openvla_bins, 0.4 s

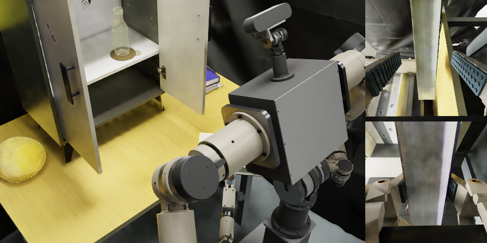R 270 136 1634, -99 -9 10, 0 76 65, 41. L 167 184 1576, 12 -64 76, 0 76 65, 72. Base. Camera 1248, 0 -76 -65

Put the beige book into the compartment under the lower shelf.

128 128 128 128 128 128 0 129 121 136 128 128 128 240 128 128 128
